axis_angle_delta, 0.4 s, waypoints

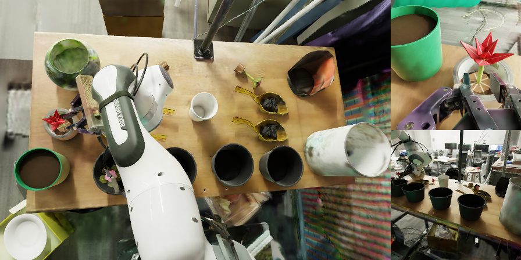R 590 434 74, -26 81 -53, 96 29 -3, 28. Camera 444 211 842, 16 -21 -97, -2 -98 21

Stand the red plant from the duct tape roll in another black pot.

position: -0.4 2.6 -2.3; rotation: -0.08 -0.95 -0.31 1.6; gripper: 2.8
